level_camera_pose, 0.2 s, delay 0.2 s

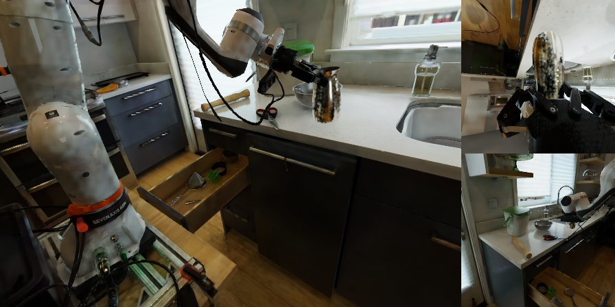R 266 196 708, 81 46 -36, 38 3 92, 69. Camera 368, -7 50 86, 99 13 0
R567549427581546464538503592069

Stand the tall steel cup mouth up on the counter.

R579551424583543463540501591029
